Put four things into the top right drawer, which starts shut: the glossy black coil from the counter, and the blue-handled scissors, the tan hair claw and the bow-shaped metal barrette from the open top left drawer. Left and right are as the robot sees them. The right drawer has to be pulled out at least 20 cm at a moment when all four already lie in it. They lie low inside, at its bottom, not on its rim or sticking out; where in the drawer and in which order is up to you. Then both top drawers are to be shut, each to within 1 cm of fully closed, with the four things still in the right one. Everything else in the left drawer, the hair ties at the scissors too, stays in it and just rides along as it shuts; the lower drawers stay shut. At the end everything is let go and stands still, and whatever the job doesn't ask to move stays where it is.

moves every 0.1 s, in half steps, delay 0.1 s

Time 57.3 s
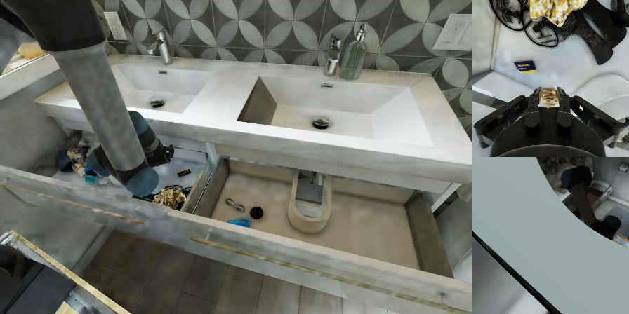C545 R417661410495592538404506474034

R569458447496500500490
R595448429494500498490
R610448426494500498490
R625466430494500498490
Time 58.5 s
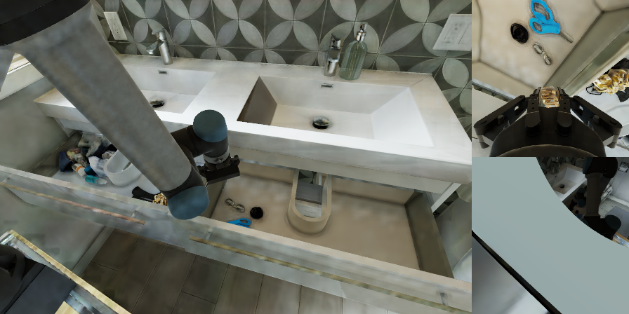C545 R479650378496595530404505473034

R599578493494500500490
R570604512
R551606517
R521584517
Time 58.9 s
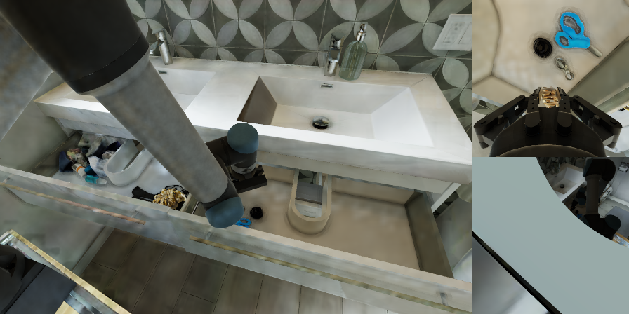C545 R496664377497596527404504473034

R508558514
R497526507
R499514504
R499504502
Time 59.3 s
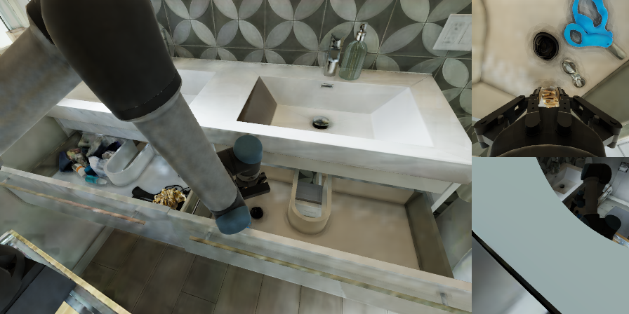C545 R498673379497596527404504473034

hold
hold
hold
hold
hold
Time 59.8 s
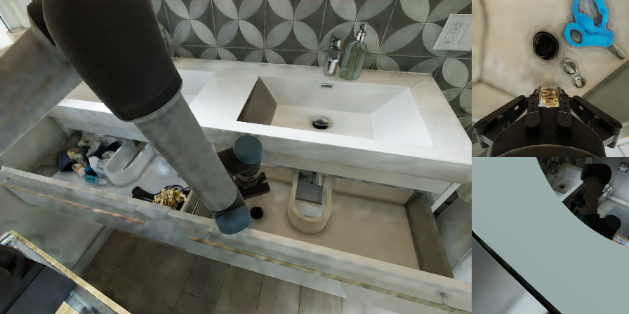C545 R498674379497596527404504473034

hold
R500500500500500500522
R501500498500500500522
R501500498500500500522
R501500498500500500514
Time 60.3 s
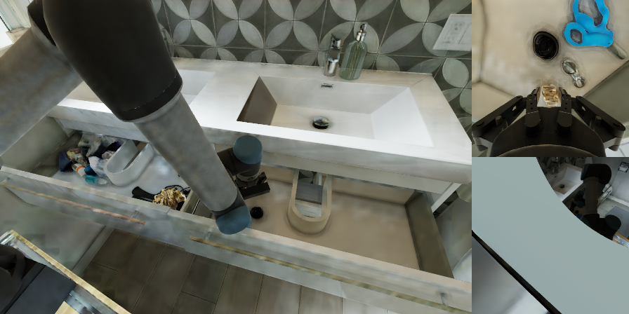C545 R498674379497596527404504473048

R500486496
R501474492
R496436481498502499500
R493408474498506499500
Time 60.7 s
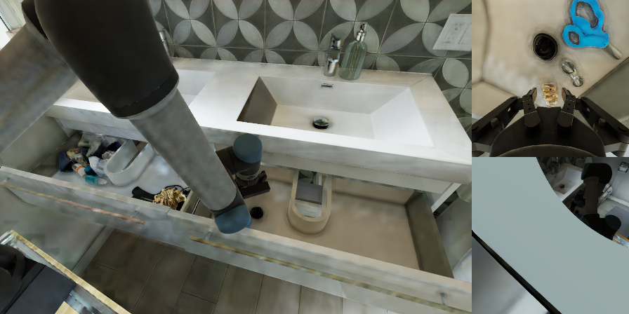C545 R498671379496596527404504473056

R479378466496510500500
R469370463495514502500
R460364459495516502500
R457366456495518502500
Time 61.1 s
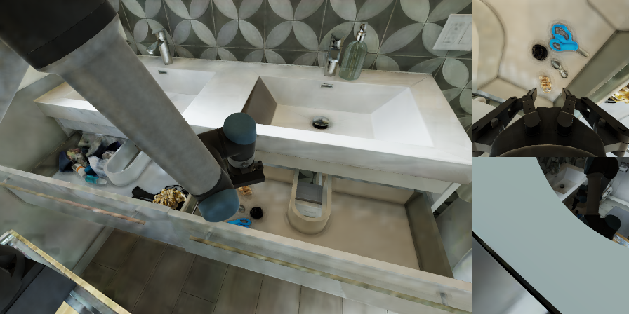C545 R493650373497597524402502479056

R447376448495520502500
R439384440493522502500
R427406427493524502500
R419424420491524501500
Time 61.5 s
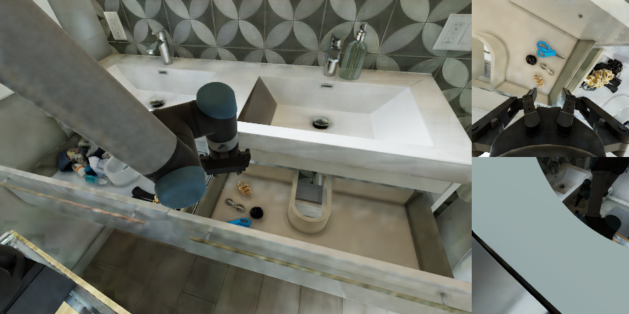C545 R483629363498598521400500492056

R408456409493524502500
R405476408493526502500
R402498405493528502500
R403506405491528501500
